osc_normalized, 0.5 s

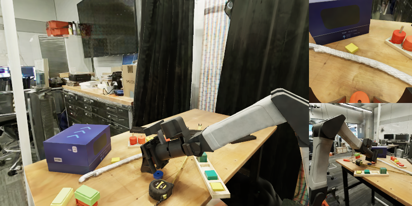R 502 121 13, 87 21 -45, 23 -97 -1, 51. Camera 67 476 393, 72 -66 -23, -68 -73 -2

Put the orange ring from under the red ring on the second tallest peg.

[-0.008, -0.004, 0.190, 0.021, -0.095, 0.001, 0.47]
